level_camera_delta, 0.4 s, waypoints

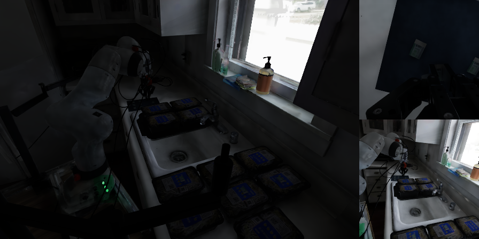R -238 640 1319, 1 100 -1, -80 0 -60, 16. Camera 673, 0 53 85, 100 0 0

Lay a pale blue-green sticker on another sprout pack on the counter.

R547406331501506502484
